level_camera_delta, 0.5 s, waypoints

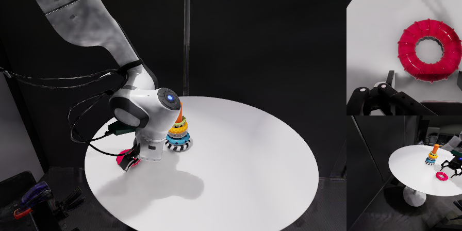R -149 519 594, -40 86 30, 62 1 79, 88. Camera 537, -1 48 88, 100 2 0

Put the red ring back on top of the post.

R499510509501499499500
